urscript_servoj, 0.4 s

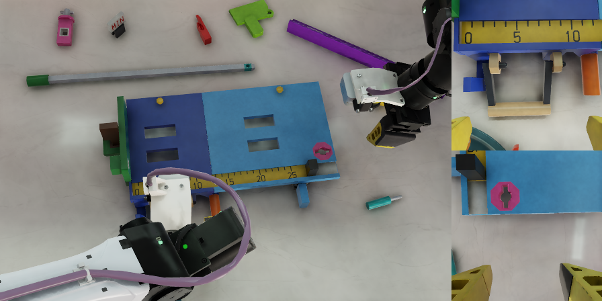R joints -3 119 101 -75 -24 -100, 390 -262 96, -4 41 -91, 99 10 0, 50. L joints -62 97 60 -38 -28 -64, 227 40 61, 51 3 -86, 8 -100 2, 87. Camera 3 2 859, 40 -5 -91, -3 -100 4
servoj([-0.0514, 2.0817, 1.7553, -1.3106, -0.4158, -1.7452]) # right
rq_move(118) # right
servoj([-1.0896, 1.6955, 1.0453, -0.6688, -0.4901, -1.1167]) # left
rq_move(17) # left

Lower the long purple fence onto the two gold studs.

servoj([-0.0514, 2.0817, 1.7552, -1.3106, -0.4167, -1.7444]) # right
rq_move(119) # right
servoj([-1.1380, 1.6270, 1.1088, -0.8381, -0.5091, -1.1835]) # left
rq_move(14) # left
